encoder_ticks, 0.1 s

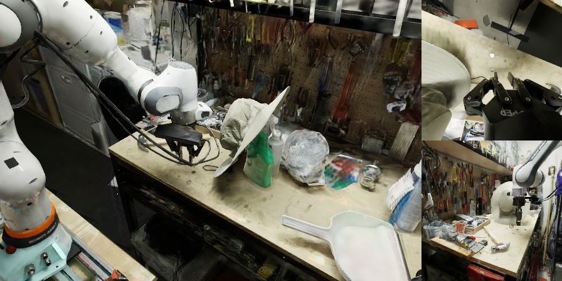R joints -6 0 -13 -141 1 142 -39, 453 -150 56, -1 1 -100, -33 94 1, 35. Camera -127 -695 693, 65 49 -58, 60 -80 0
1984,2049,1901,447,2056,3665,1602,35

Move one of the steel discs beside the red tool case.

1975,2073,1894,466,2066,3675,1569,35
